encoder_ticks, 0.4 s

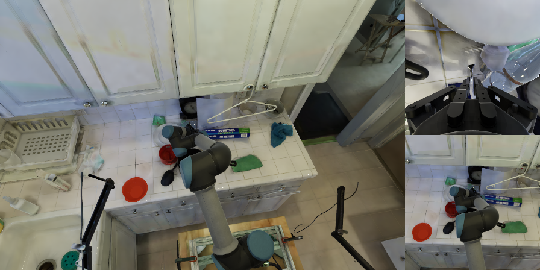R joints -164 -36 78 -146 -135 -86, 758 170 30, 35 -64 -69, 94 21 29, 7. Camera -95 265 1245, 56 -9 -82, -16 -99 0
178,1642,2930,392,511,1073,7

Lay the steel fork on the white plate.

184,1605,2926,444,511,1082,0
